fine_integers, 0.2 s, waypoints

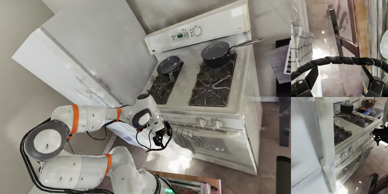R 258 -29 -37, -26 4 -97, -95 19 26, 87. Camera -97 -489 735, 58 57 -59, 26 -81 -53
25767,-2896,-3654,18718,-22856,-2973,8686

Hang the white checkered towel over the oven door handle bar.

25951,-2641,-3398,18834,-22865,-3077,8747
